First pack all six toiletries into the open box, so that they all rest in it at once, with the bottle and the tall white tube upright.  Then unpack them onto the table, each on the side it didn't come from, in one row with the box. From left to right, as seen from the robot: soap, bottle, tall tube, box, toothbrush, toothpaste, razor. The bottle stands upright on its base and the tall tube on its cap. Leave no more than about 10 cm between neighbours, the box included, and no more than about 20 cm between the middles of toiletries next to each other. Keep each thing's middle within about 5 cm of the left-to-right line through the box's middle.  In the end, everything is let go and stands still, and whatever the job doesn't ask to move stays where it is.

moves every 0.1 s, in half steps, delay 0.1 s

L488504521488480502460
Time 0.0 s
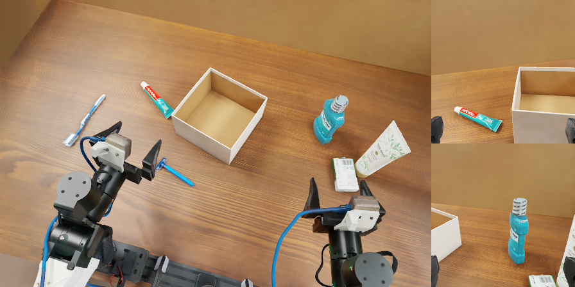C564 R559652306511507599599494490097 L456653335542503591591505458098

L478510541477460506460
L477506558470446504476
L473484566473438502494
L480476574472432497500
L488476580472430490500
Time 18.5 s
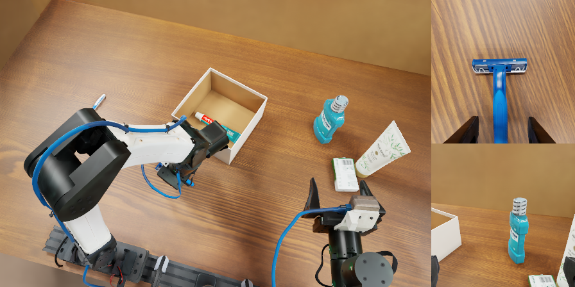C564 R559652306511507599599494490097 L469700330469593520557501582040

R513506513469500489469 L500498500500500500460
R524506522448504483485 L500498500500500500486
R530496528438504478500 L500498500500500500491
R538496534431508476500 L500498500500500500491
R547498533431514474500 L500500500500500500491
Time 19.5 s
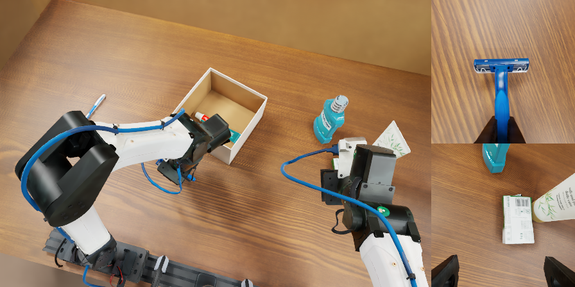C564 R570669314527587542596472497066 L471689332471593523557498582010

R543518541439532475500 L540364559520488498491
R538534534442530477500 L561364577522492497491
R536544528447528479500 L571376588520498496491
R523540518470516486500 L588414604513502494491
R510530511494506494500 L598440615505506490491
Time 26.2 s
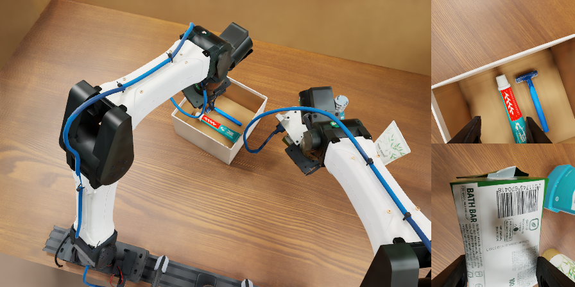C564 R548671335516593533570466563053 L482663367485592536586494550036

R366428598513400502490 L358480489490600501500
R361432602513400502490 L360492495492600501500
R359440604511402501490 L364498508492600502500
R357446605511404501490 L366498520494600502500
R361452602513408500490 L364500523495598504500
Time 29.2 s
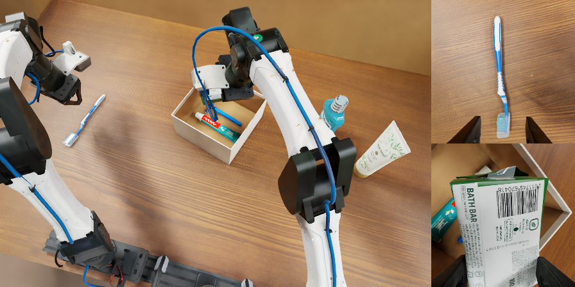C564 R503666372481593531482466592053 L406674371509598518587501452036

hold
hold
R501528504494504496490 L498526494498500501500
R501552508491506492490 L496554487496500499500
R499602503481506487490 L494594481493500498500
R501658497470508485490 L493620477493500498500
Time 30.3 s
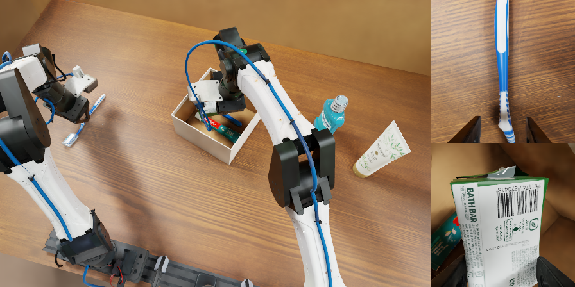C564 R500685372485596522481475595053 L404698371509598518589501454036

R505562496493500498490 L504524499
R506552494492500496490 L505516496
R506542494492500496490 L507512496
R506542492492502496490 L509510495
R508544491492502496490 L507508496
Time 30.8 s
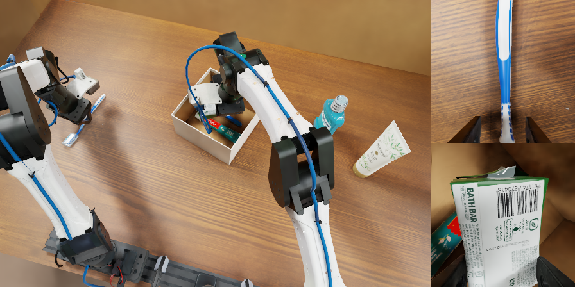C564 R500688373484596523481474595053 L404700372508598518589501454036

R508542491491502497490 L509508495
R508540491491500497490 L509508495
R506534494492500496490 L507508496
R506534494492500496490 L505504496
R506530494492502496490 L504504499
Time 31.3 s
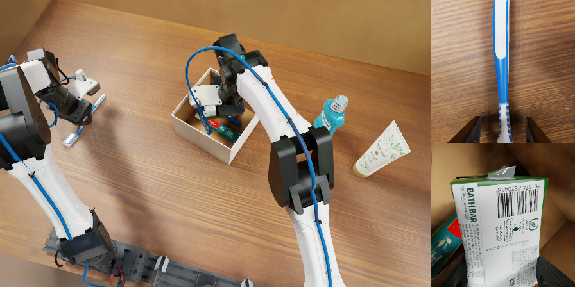C564 R500690372485596522481476595053 L404701371509598518589501454036

R505522496
R504508499
R503498503
R501494504
R503492503
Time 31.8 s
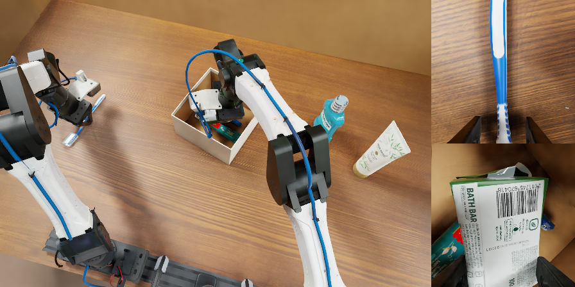C564 R501694371486597519481479596053 L404701371509598518588501453036

R503494503
R501494504
R501494504
R501494504
R501494504
R501494504
R499494504
R499494503
R499494503
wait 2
R501496502501500502514 L500498500500498500464
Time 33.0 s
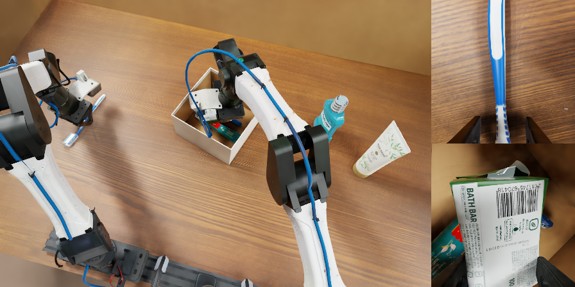C564 R501693371487597519481479596053 L405701371509598518588501453036

R501496502501500502514 L500498500500498500464
R498496501501498502511 L500498500500500500488
L500498500500500500490
R499480504502500499500 L500498500500500500490
R499464509504502499500 L500498500500498500490
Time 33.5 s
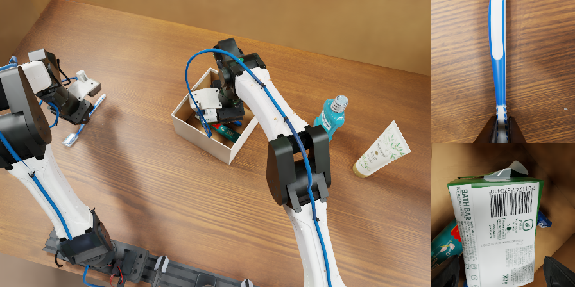C564 R501691372486597520482478596065 L405701371509598518588501453011

R507426515508506504500 L495460516509498503490
R517404513509510508500 L492420532516498505490
R530398490500528513500 L506396532516502505490
R543394471494546519500 L518374536521506506490
R561390461493570530500 L560372531522516503490
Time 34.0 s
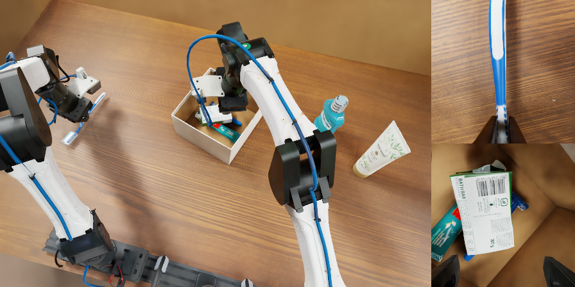C564 R505678371486597520492478597066 L407693372509598518587501451011

R572390456491586537500 L597380521519524500490
R586416447492594540500 L629388515518530498490
R593442444492594540500 L640394516518532496490
R599466434492594540500 L641396513518532496490
R601474436496592539500 L641400513518532496490
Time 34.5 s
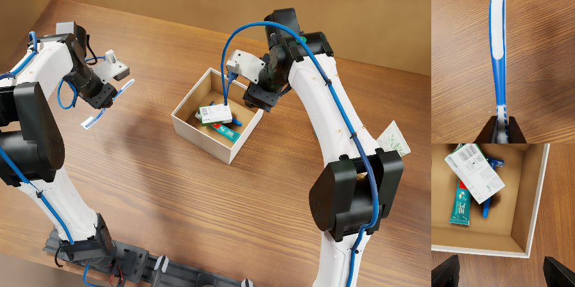C564 R525660363480593532551482584065 L433678371515597519573502432011

R607478436503594535500 L640416509513532496490
R612480436508594531500 L642430509507532496490
R614482436512596530500 L640436509506534500490
R616486437513596527500 L639444514508534504490
R619490438516596524500 L642458511504534507490
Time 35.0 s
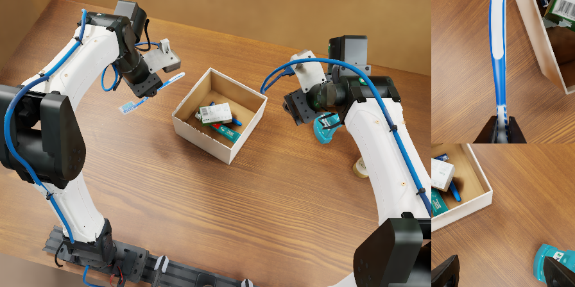C564 R552652352490583555594490532066 L468666370521597514549502413011

R621494440519594521500 L642462511505536509490
R612500445520586517500 L640466509504538511490
R605506449519580513500 L639470507504540513490
R565516468511552509500 L615482505504532511490
R533524485506528504500 L595492501502528508490
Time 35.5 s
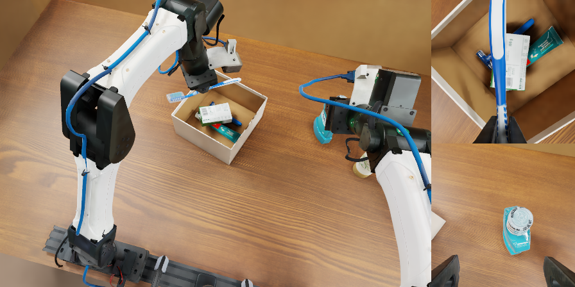C564 R570648345511573568599498487066 L497662367518598505524500403011

R510524492501512502500 L545514502500514506490
R507524489496506499500 L513530508502506506490
R505522488496506499500 L495522510
R505520490496504499500 L487512506
R505520490496504499500 L488502508
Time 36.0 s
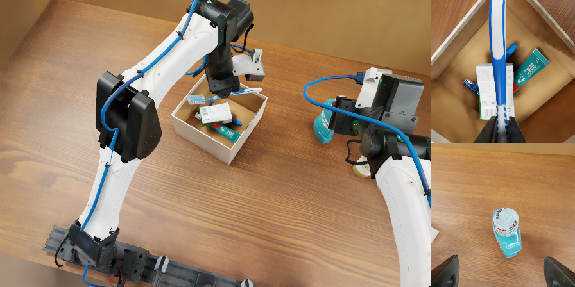C564 R571649345512572569599500483066 L504667366516599501518498402011

R505520490496504499500 L490498509
R505518490 L490496509
R504510494 L490496509
R503502497 L490496508
L494494506
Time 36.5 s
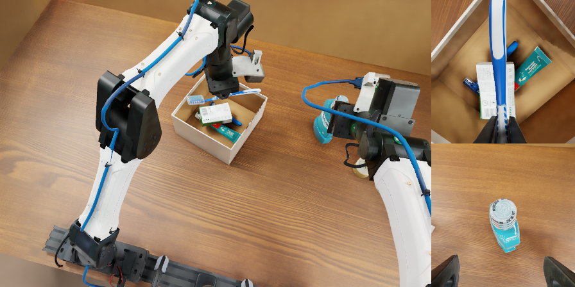C564 R571652344513573567598499482066 L503668366515599502518499402011

L497494503
L499492503
L499492503
L501492502
L501494502
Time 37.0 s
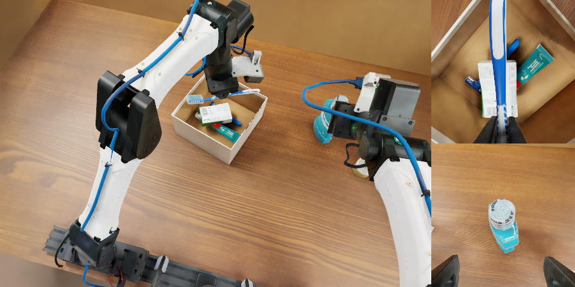C564 R572651344513573567598499481066 L503668367514599502517500402011

L501492502
L501494502
L501494502
L501494502
L501494502
L501494502
L501494502
L501494502
L501494502
L500496500
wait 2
R504508524 L501522496496498501490
R508516546 L502546493492496507490
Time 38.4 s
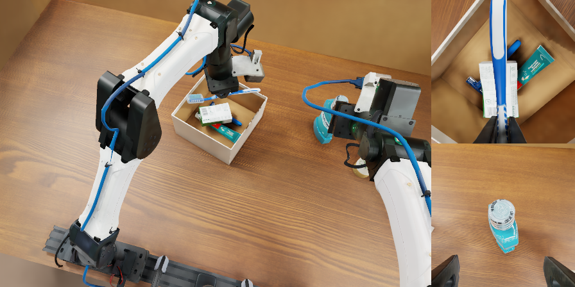C564 R572651344514572568598499481066 L503667367514599503517500402011

R513542567 L503562491490496508490
R515558579 L502576487487496511490
R513550572500500500500 L501588485485496511490
R512538561 L499594485485496513490
R508520550504500499500 L498598486485498513490
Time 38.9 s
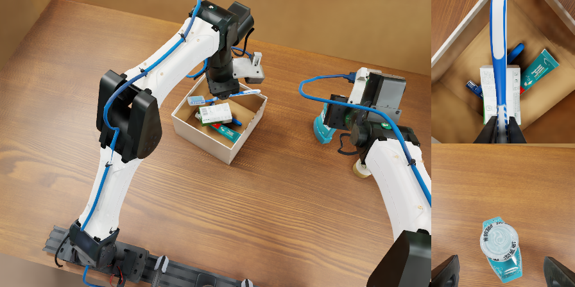C564 R574662355514573567598499481066 L504672368514599503519500402011

R507512546 L497598484485498511490
R503516528 L497592484487500511490
R499522517498498501500 L497590484489500510490
R497520509 L497582484490502509490
R496522508 L498574486490502508490
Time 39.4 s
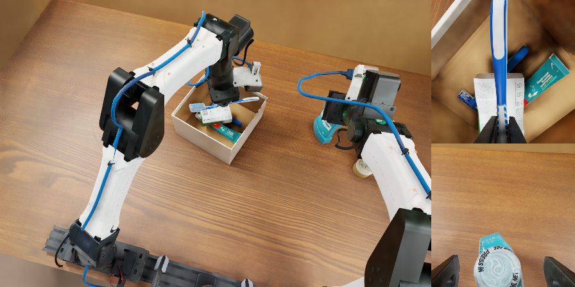C564 R575664359514571569598499481066 L504681368513599501519499402011

R498522507 L495562485490502509490
R498522507 L495556485490502509490
R498522507 L495556485490502509490
R498522507 L495554485490502509490
R498516507 L495554485490502509490
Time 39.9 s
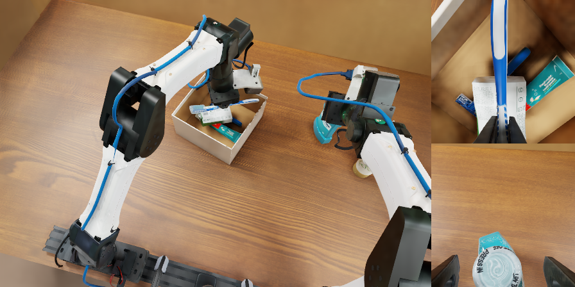C564 R575667359514573567598499481066 L504683368513599501519499402011

R497502505 L495554485490502509490
R499494504 L495546485490502508490
R499492504 L498526488495502504490
R499492504 L503506495
R499492504 L503502495
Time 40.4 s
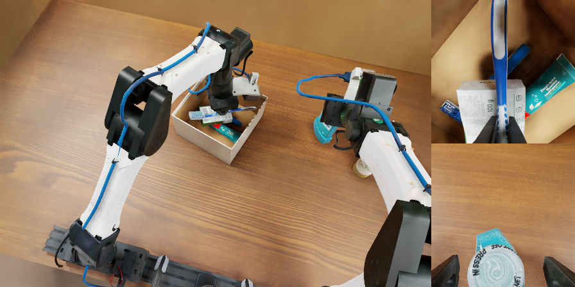C564 R575667359514574566598499481066 L503689367510599497519496402011

R501492504 L503502495
R501494504 L503500495
R501496502 L503500495
L503500495
L503500495
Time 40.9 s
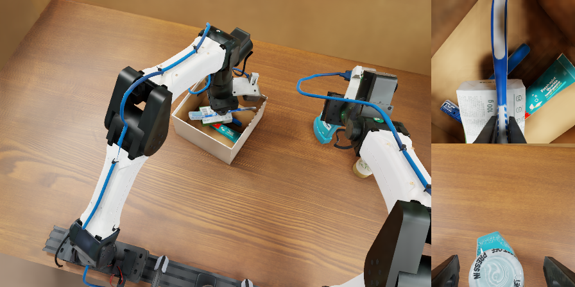C564 R575666359514573567598499481066 L503689367510600498519496402011

L503500495
L503500495
R498500501500500500460 L503500495500502500516
R498498501500500500460 L503500495500502500516
R500498500500500500471 L503500497500500500513
R502500499499502498485
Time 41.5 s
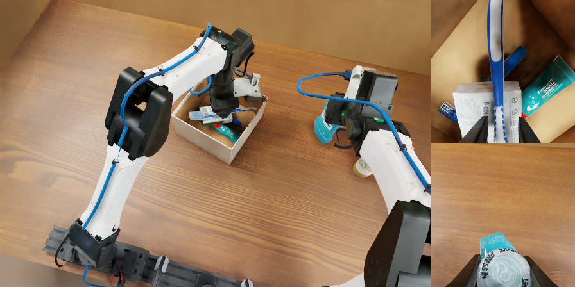C564 R575666359514573567598499481032 L504689366510599498518496402026

R500500500499500498485 L504472507501498497500
R502500499500500500485 L509446516505498496500
R492436513513496496490 L498404513505492490500
R483372526525492492490 L485376507504486486500
R475364533523488488490 L451366497505464475500
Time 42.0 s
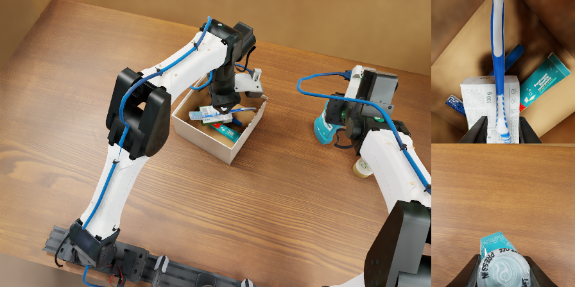C564 R575665359513574565598498482032 L503683365508600495519493402026

R466362538523484486490 L425350503514442460500
R434358544522474482490 L385358504524422450500
R406356547521464481490 L362384496525410448500
R377352561525454479490 L352420491524410452500
R362360566524450484490 L352440491525410454500
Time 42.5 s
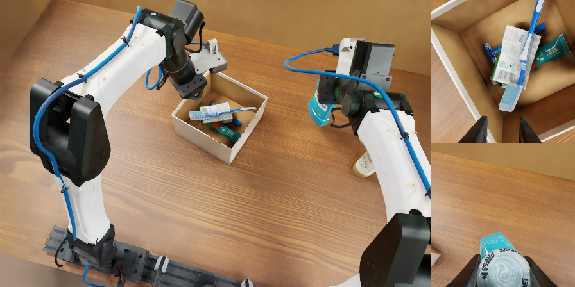C564 R561645368506569572600491500032 L480662367530593522559500420026

R357380563520450485490 L350448496532412462500
R355396558519448488490 L344448500538412467500
R349404553517448494490 L353448501540420474500
R343404547517448501490 L362452503539426479500
R335418537514450510490 L408472502527450487500
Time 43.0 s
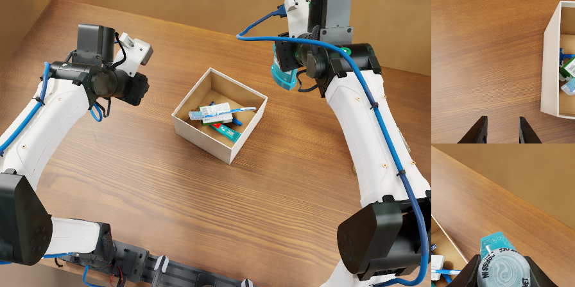C564 R531630381487567573593483532032 L450654369525574563593502462026

R328432528510450518490 L449492504515472493500
R340458518504454524490 L478498503507486496500
R355476513500460527490 L484494501503492497500
R413516511494478519490 L485488501503492497500
R462546512488492508490 L486484502504494499500
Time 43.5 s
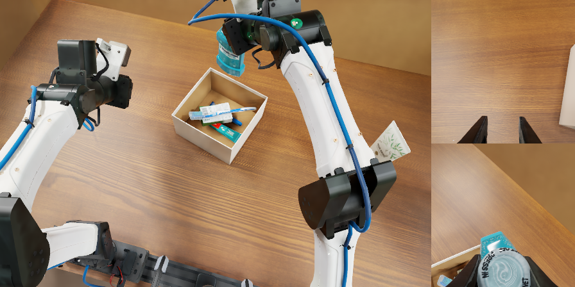C564 R502631387463567564583493555032 L445655369520570568596501471026

R490528508493498504490 L488484502504494499500
R496496506 L488484502506494498500
R494464502509500508490 L490484501504494499500
R496452499511500507490 L494486500
R496452499511500507490 L496488501
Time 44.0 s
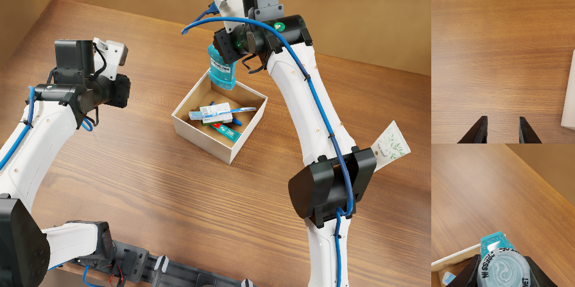C564 R501641387463573558583497556032 L443654369519570569596501474026

R496452499511500507490 L498492501
R496452499511500507490 L498494501
R497456497509500508490 L500494500
R496458495508498506490 L501496502
R496462495506498504490
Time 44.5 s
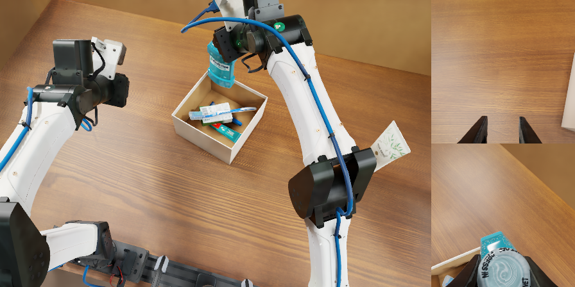C564 R501640388462571560583497556032 L443654369518569570597501474026

R498464494507498502490
R500474494
R500492494
R501506497
R500516500
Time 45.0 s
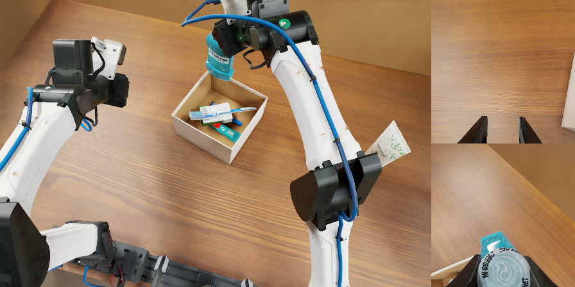C564 R500633387461568562583496556032 L443654369518569570597501474026

R500518500
R500518500
R500518500
R500516500
R500512500
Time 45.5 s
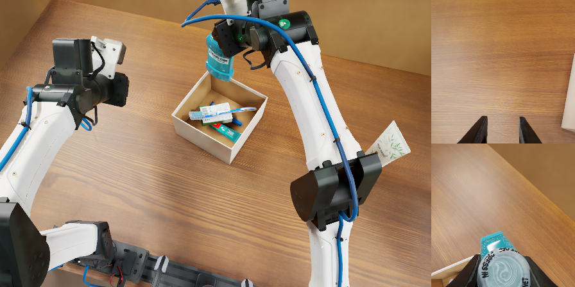C564 R500634387461568562583497556032 L443653370518569570597501474026

R501508502
R501506502
R503506501
R501506502
R501506502
R495540497490500501490
R491576492482498502490
R491590492481498500490
R492580494485498501490
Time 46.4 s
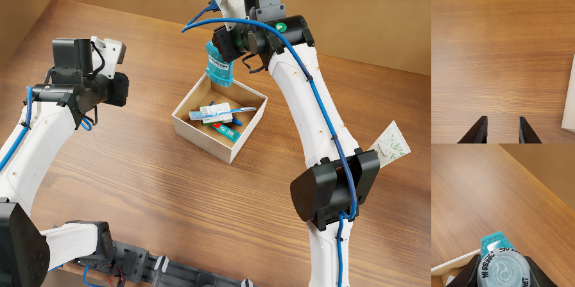C564 R500643386462573557582499557032 L443653370518569570597501474026

R494560502494498500490
R496552501497496497490
R503550501496498495490
R507550502498502492490
R507548502498502494490
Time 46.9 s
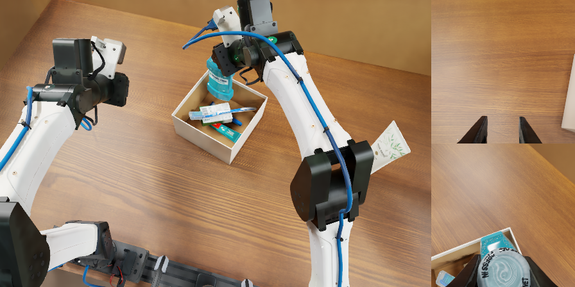C564 R500654387462574555582499557032 L443653370518569570597501474026

R509550501496502495490
R508544498496502495490
R507546496496502495490
R505546496
R506542498
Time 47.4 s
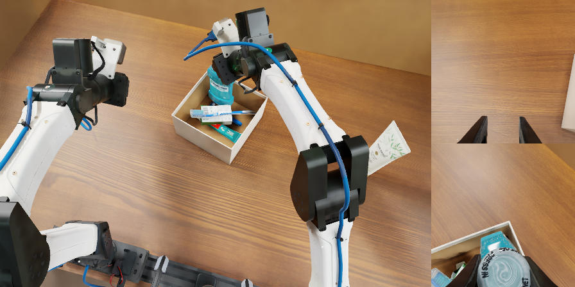C564 R500663387463576554582498558032 L443653370518569570597501474026

R506538498
R506542494
R504530499498502501490
R499518503499502504490
R498518501
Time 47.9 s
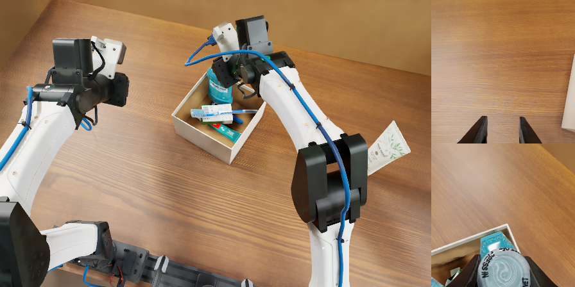C564 R500665389462573557582497557032 L443653370518569570597501474026

R498512501
R497512499
R497512499
R497512499
R497512499
R497512499
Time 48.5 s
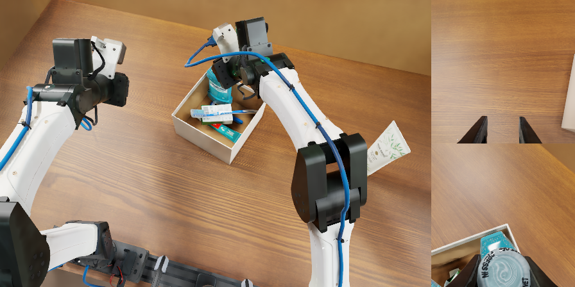C564 R500665389462573558582497557032 L443653370518569570597501474026

R497512499
R497510499
R497510499
R497510499
R499510498
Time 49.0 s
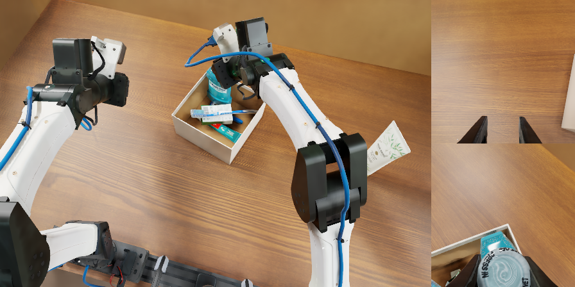C564 R500665389462572557582498557032 L443653370518569570597501474026

R500510500
R500510500
R500508500
R500508500
R500508500
R500506500
R500504500
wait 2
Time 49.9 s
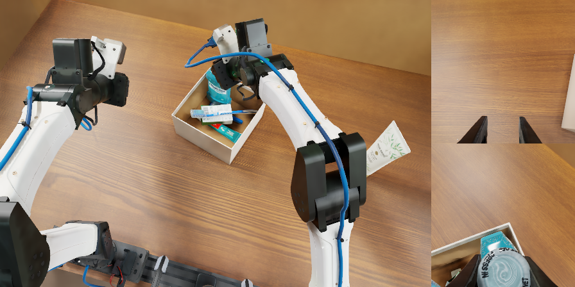C564 R500666388462573557582499557032 L443653370518569570597501474026

R502500499499500498525
R500500500499500498525
R503500501499500498517
R504500501
R525524486490502495500
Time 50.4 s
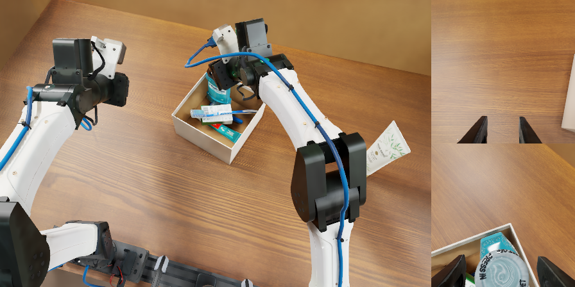C564 R499666388461573557582499557055 L443653370518569570597501474026

R546550466480504492500
R550526454483502493500
R552494445490502495500
R561440430
R573404415508502499500
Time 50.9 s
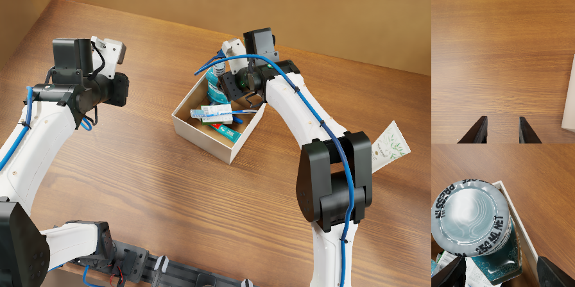C564 R508672380465580549583503555055 L443653370518569570597501474026

R597406403508504499500
R614430398506506498500
R622460395501508496500
R619474394499506496500
R615476395501506497500
